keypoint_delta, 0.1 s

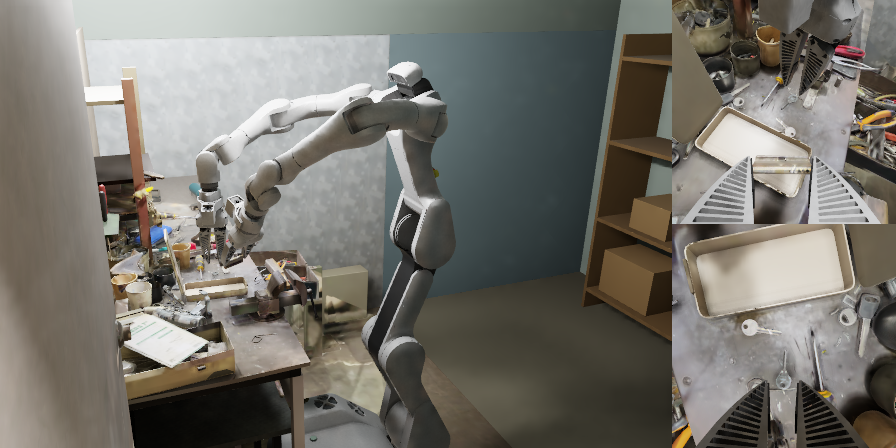R -408 806 1865, 0 100 -4, -100 0 -9, 28. L -311 734 1706, -34 80 49, 74 -9 66, 61. Base. Camera 863, 0 34 94, 100 0 0

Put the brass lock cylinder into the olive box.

R500500500504500501495500500 L481521499503496500508491529 B500500500
